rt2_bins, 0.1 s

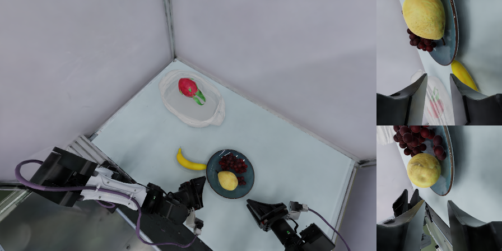R 271 -214 79, 43 75 -50, -23 -44 -87, 34. L 221 -11 83, 72 -49 -49, -41 27 -87, 34. Camera 149 1 751, 33 25 -91, 60 -80 0

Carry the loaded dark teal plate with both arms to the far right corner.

0 129 131 122 128 129 128 156 129 126 121 129 128 128 157
